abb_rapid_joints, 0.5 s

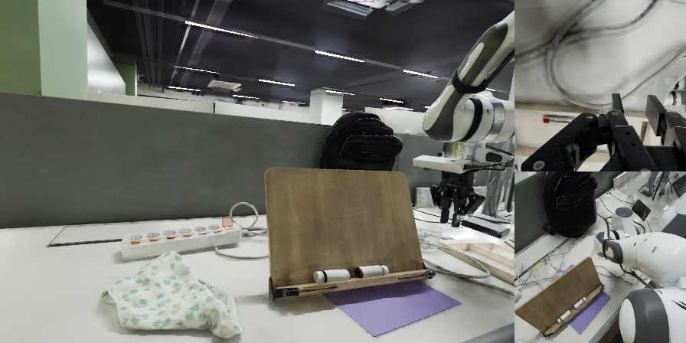R joints -60 37 16 -103 -13 139 61, 467 -470 122, 2 -1 -100, 99 -15 2, 30. Camera 44 310 308, 91 -39 -12, -39 -92 7
MoveAbsJ [-59.8,36.5,16.0,-102.7,-12.7,139.0,60.8], vmax, fine, tool0;
g_MoveTo 30.1;

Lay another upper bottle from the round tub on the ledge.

MoveAbsJ [-53.1,51.1,14.5,-78.8,-13.0,128.3,63.5], vmax, fine, tool0;
g_MoveTo 30.3;
